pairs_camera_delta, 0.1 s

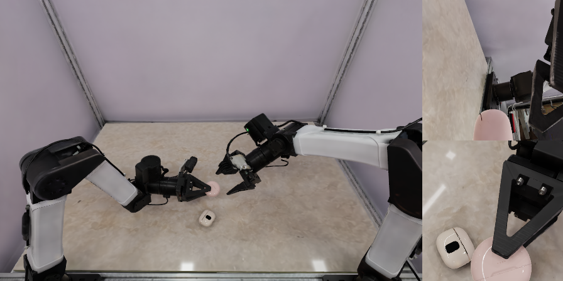R 43 124 639, -76 59 28, -43 -77 48, 65. L -15 156 670, 100 10 0, 5 -54 -84, 20. Camera 674, -2 -75 -67

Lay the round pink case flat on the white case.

R: position x=-9 y=+8 z=+16 rotation rx=+1.1 ry=+2.6 rz=-0.1 grip=+1 | L: position x=+6 y=-4 z=-5 rotation rx=-0.3 ry=+1.2 rz=+0.0 grip=-20
